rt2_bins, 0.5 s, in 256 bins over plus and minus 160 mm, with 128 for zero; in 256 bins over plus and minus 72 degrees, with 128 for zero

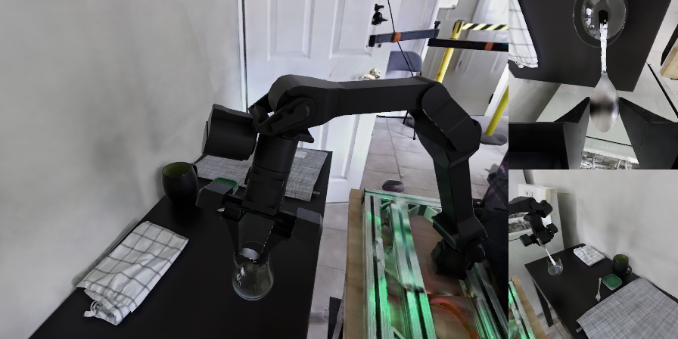R 381 255 196, 14 36 -92, -98 -4 -17, 30. Camera 264 533 539, 30 -79 -53, -94 -33 -3

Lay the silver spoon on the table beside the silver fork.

0 108 125 139 99 121 158 255
